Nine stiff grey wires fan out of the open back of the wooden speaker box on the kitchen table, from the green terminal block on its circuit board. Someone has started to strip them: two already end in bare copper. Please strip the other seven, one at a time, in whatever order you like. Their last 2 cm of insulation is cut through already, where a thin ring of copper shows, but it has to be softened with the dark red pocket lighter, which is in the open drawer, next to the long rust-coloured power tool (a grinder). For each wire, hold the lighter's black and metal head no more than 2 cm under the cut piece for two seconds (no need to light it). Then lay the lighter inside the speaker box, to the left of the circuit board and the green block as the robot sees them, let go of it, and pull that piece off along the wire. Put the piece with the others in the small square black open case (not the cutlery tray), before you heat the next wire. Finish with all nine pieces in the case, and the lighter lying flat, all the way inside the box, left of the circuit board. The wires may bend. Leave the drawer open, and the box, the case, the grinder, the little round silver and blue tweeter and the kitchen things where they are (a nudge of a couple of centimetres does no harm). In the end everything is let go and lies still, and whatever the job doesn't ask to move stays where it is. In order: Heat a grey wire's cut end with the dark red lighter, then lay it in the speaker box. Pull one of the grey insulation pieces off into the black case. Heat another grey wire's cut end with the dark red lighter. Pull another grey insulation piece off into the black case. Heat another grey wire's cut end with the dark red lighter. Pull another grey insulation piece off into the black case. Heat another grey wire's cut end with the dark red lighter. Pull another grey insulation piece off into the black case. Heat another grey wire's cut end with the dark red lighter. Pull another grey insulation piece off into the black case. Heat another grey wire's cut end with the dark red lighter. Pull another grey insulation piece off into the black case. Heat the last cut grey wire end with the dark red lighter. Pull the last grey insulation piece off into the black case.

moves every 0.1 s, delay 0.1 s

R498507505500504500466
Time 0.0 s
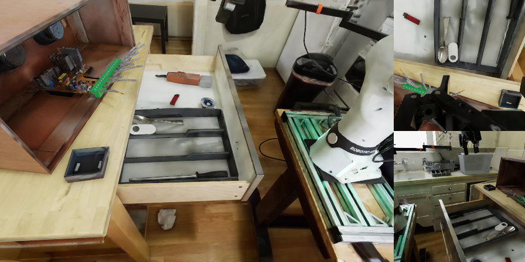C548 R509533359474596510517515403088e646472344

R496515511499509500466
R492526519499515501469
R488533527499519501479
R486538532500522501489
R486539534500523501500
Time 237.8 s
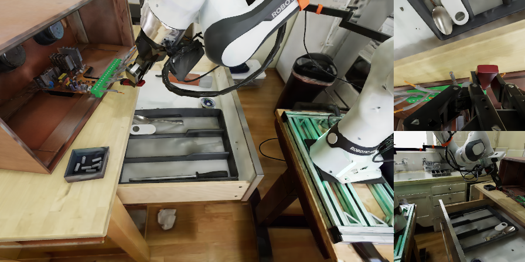C548 R460580365451585519465501407023e594475348

hold
hold
hold
hold
hold
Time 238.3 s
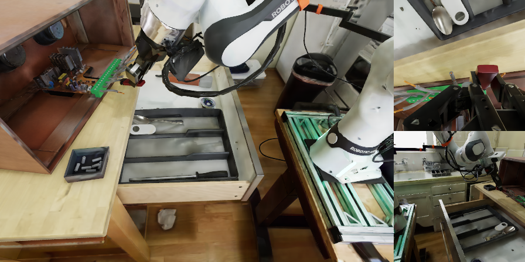C548 R460580365451585519465501407023e594475348

hold
hold
hold
R509500497
R518501494
R532501489
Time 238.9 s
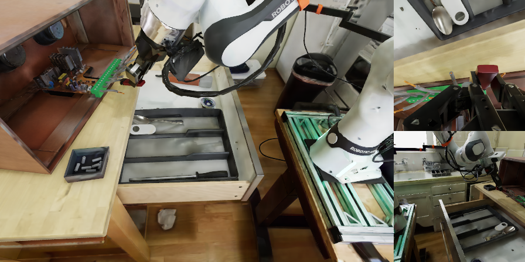C548 R460580365451585519465501407023e594474348

R543501484
R541487484
R534474486
R517462487500499504490
R504458488500498504490
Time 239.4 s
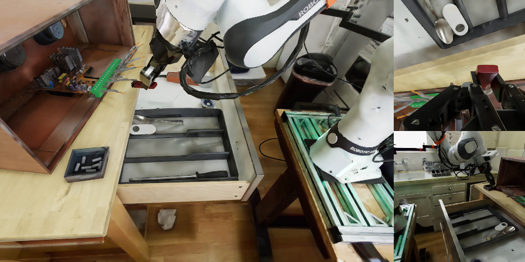C548 R469578362451585519465501406023e602472346

R488469484501495504490
R475481480501493504490
R464494477501492505490
R455501476501491506490
R450506476501491507490
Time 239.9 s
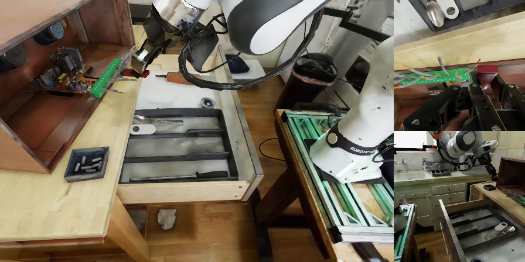C548 R465567356446582517471501404023e605471345

R446508476502490507490
R444508476502490508490
R444507475501490508490
R444509476501491508490
R444512477501492508490
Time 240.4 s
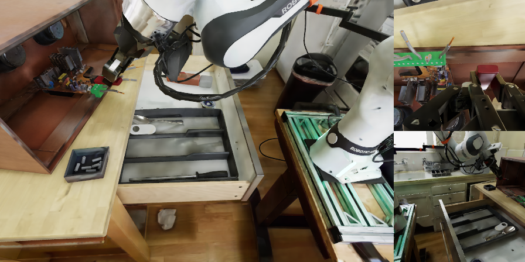C548 R449568348438578512482501402023e593475346

R445514478501492507490
R446520480500494507490
R447524482500495506490
R448527483500496505490
R449531484500497505490
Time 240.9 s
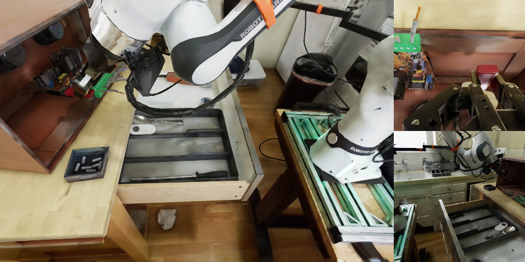C548 R433574341434575507490501401023e579483346

R450533485500498504490
R452534487500499504490
R451534488500499504490
R450534489500499504490
R451531490500499504490
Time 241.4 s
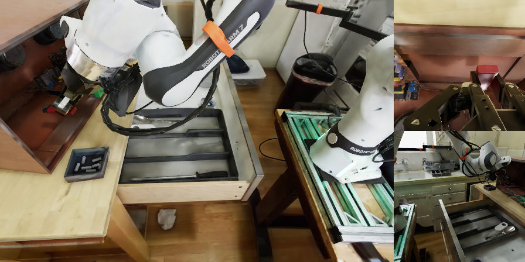C548 R419585338433574506492501400023e565494345

R453527492500500503490
R457521494
R462516495
R472511495
R477511496
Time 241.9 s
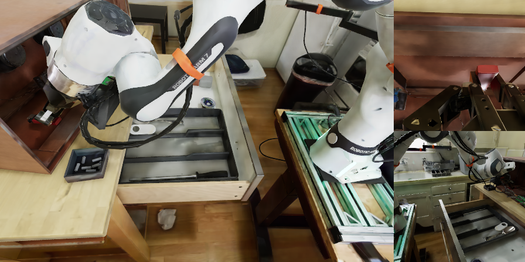C548 R407593337432573506491500400023e555506345

R481511497
R483512497
R485512497
R488511496
R490511496
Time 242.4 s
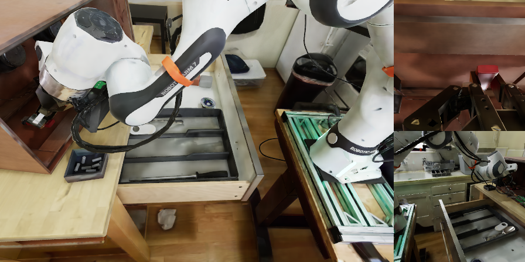C548 R402596337432573506491500400023e552512345

R491512496
R492513496
R493511496
R494509496
R495506496
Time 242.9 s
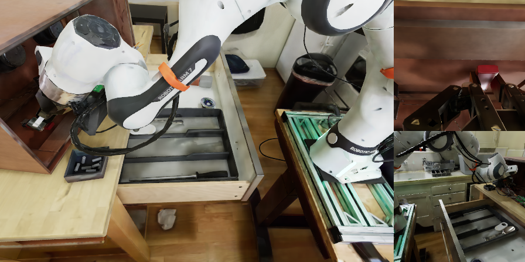C548 R401598338432573506491500400023e551515345

R495505496
R496504496
R497503496
R499502497
hold
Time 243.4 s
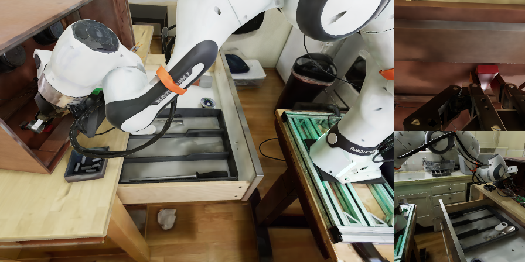C548 R399600337431572506492500400023e550517345

hold
R501500499500500500523
R501500499500500500523
R501500499500500500523
R501500500500500500516
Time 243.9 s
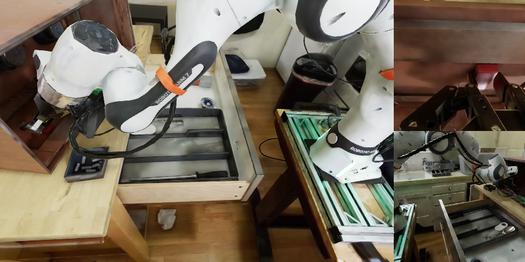C548 R399600336431572506492500400035e550517345

R501500500500500500507
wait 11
R508494499
R516488499
R527478498
R536470498
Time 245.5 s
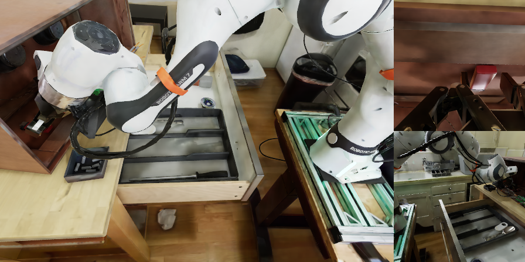C548 R400599336431572506492501400046e551515344

R542463501
R546460503
R552454508
R556449512
R560447517499502498500
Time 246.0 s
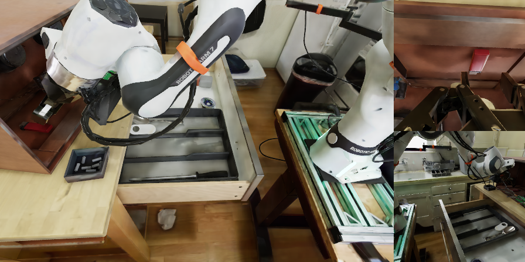C548 R410586337431572506493501400046e559501344

R563447522499503497500
R561460527498505493481
R558472530498507489481
R552482530499508487483
R546491531498509485493
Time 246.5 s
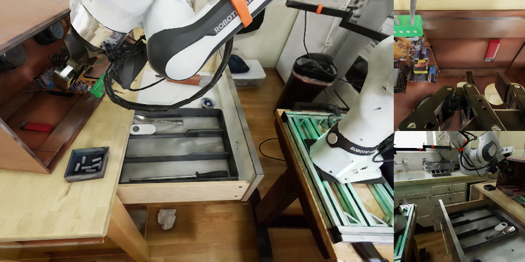C548 R427570347435575509486499401030e575485347

R541497533498511484500
R537500534497511484500
R532500532497510486500
R525499526497508489500
R520498521498507491500
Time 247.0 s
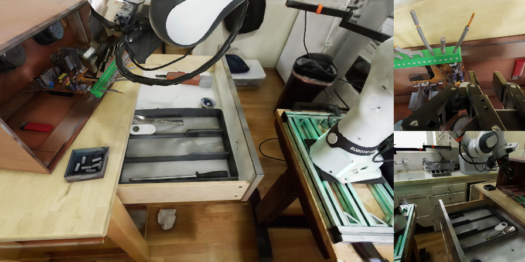C548 R440570360451586514472500404027e583480349

R516498517498506492500
R513497514498505493500
R510495513498505494500
R508495512499504495500
R506494509499503496500
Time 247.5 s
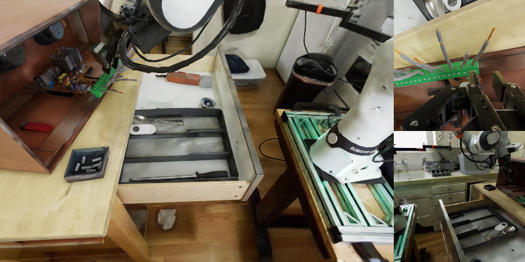C548 R445571366460590515465500406027e584479350

R505494509499502496500
R505494509499503496500
R506494510499503496500
R505494509499502496500
R503494506500501497500
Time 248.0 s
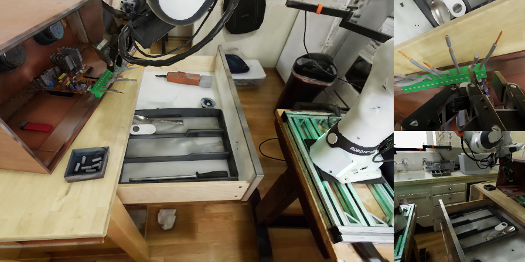C548 R447571369464592515461500408027e585479350

R501494504
R500494503
R500494503
R500495503
R500495502
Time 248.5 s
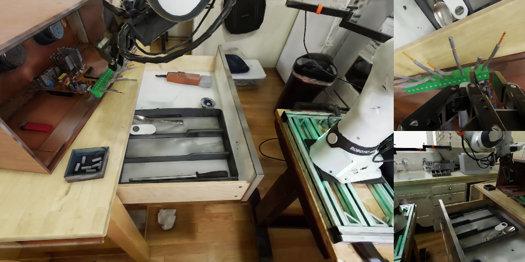C548 R448571370465593515461500408027e585479350

R500497501
hold
hold
hold
hold
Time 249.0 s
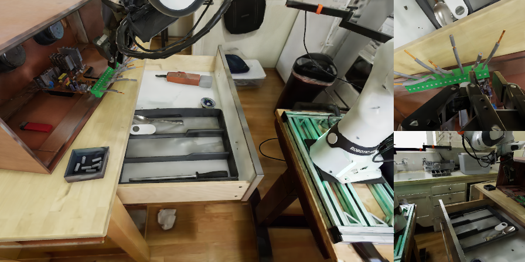C548 R448570370466593515461500408027e585479351

R502508500500502500500
R505516499500505500500
R505523499500505500500
R505527499501506501500
R501528499501504502500
R498527498501503503500
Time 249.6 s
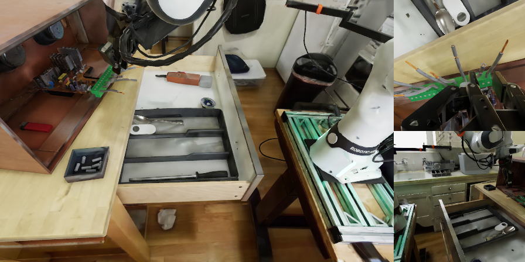C548 R450574370468594516458501409027e584480351

R497524498500502503500
R497521499500502503500
R496514500500502503500
R496509500501502503500
R496505500501502503500
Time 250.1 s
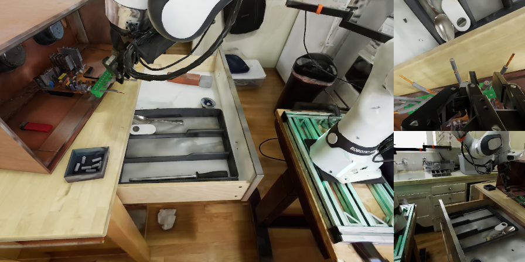C548 R451581370469594515458501409027e582481352

R496504499501502503500
R496504499501502503500
R496504499501502503500
R498504499500502503473
R499504499500502502473
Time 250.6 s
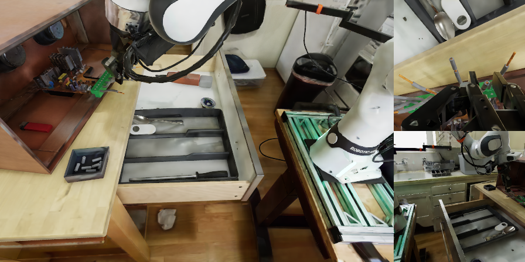C548 R450582370468593516457501410026e582481351

R500503500500501501476
R500501500500500500486
R500500500500500500494
R500500500500500500494
R504498498500500500494
R508496496
R512494494
R516491493
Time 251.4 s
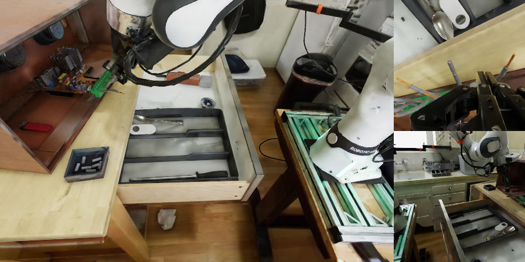C548 R450583369466593517456500410006e582481351

R519489492
R520488491
R525486489
R529483487
R527484480500497500494
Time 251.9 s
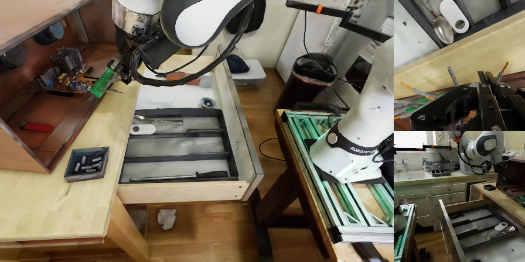C548 R454581367467593517456500410006e585479350

R524486473500495501494
R513492464500491502494
R503499458501487502494
R495504455501484502494
R489506455502483502494
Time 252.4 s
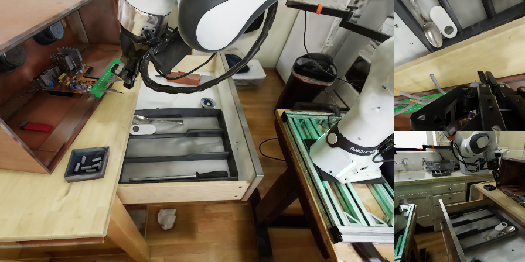C548 R458578355463592514463500407006e591476347

R486507457502482503494
R483509458501482503494
R481510458501482503494
R480509459501482503494
R477508458501482503494
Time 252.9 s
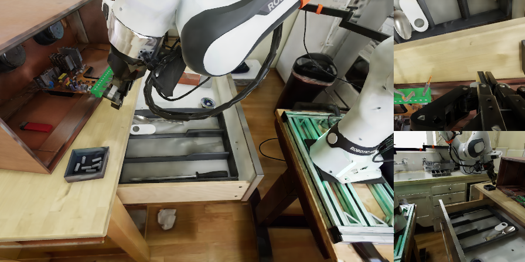C548 R453581338457590507482500402006e588477345

R475507457501482503494
R474507457501482503494
R474508456501482503494
R474508458501483503494
R475507462500484503494
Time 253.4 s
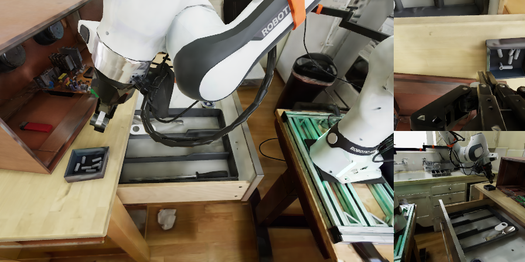C548 R448584322453588499503500400006e582481344

R478505470500487503494
R481507477500490502494
R483508483500492501494
R485508486500494501494
R486507488500495501494
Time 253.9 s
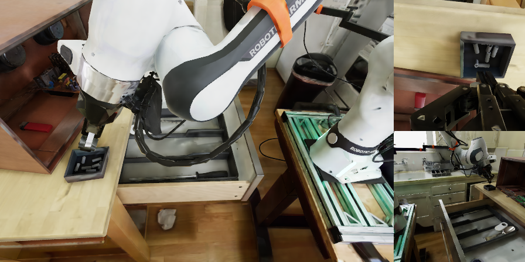C548 R443588312452587493514500401006e576484343

R488506489501496501494
R489503492501496501494
R490503493501497501494
R490504495
R490505496
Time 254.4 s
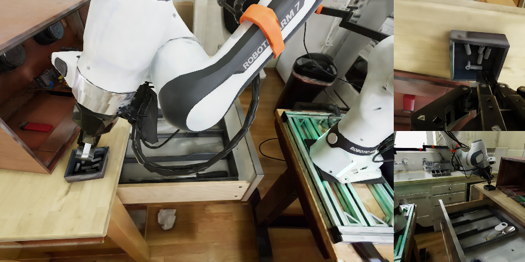C548 R442591308452587491518500402006e573486342

R490504497
R491502498
R491500499
R492498500
R492497500
